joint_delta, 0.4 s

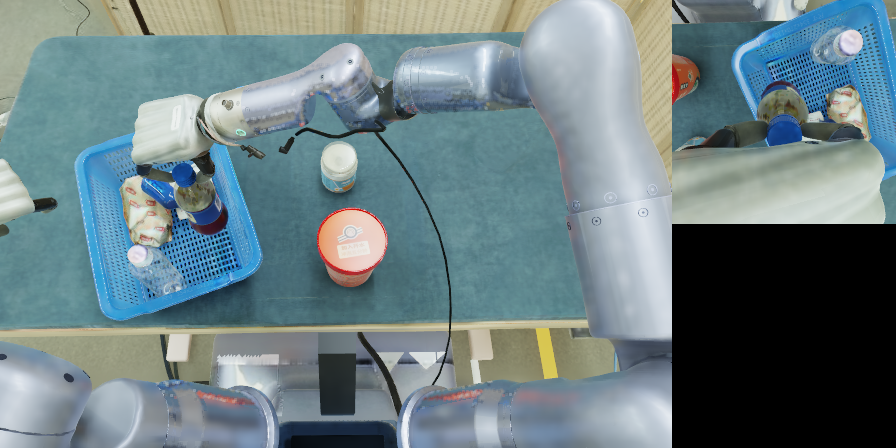R joints 110 -77 19 -72 -148 13 66, 334 215 265, -9 0 -100, 1 100 0, 29, tips -1 99 114, -14 125 142, -21 84 90, -36 87 74, -51 84 64. L joints -22 -51 13 -50 125 94 -9, 297 469 205, 7 5 -100, 53 -85 0, 51, tips 11 89 125, 30 132 147, 29 83 90, 42 89 75, 56 85 62. Camera -17 8 841, 43 -1 -90, 0 -100 1

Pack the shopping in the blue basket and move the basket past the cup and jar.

R509379537566491450460471t500500500 L500500500500500500500507t500500500i500499500
